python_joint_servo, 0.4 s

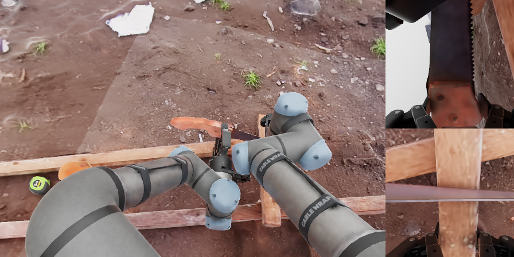R joints -74 -94 -126 -59 90 19, 407 -299 97, -15 -4 -99, -6 -100 5, 48. L joints -132 -117 -113 -132 231 -82, 507 -134 158, 100 -5 -3, -2 18 -98, 73. Camera 70 -44 927, 50 1 -87, 4 -100 1
right.servo_j([-1.298, -1.647, -2.206, -1.022, 1.571, 0.329])
right.gripper.move(0.048)
left.servo_j([-2.302, -2.046, -1.973, -2.303, 4.029, -1.427])
left.gripper.move(0.073)

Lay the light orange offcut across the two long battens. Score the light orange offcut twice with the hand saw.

right.gripper.move(0.008)
left.servo_j([-2.232, -1.995, -2.048, -2.278, 4.089, -1.424])
left.gripper.move(0.033)
